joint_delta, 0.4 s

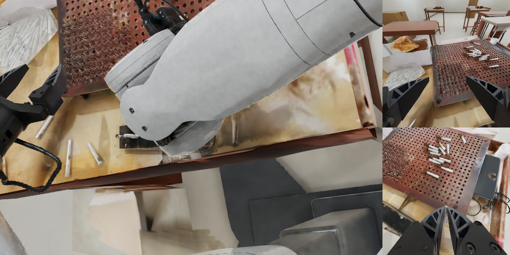R joints -7 -60 -19 -127 132 3 -74, 317 16 109, 44 17 -88, 36 -93 -1, 4. L joints 117 -83 -125 -134 9 49 -55, 356 312 145, 78 -20 -59, -26 -97 0, 90. Camera 110 -236 709, 16 45 -88, -13 -88 -47

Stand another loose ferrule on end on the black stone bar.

R482497337460060466705497
